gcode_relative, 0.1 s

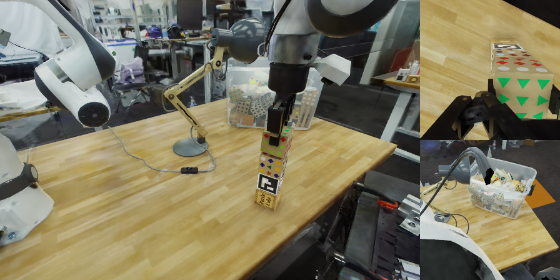R 387 51 215, 0 0 -100, -13 99 0, 56. Camera 241 478 452, 56 -66 -50, -77 -63 -2

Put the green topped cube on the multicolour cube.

G91 G1 X0.1 Y0.3 Z-2.8 A0.0 B0.0 C0.0 S16.3
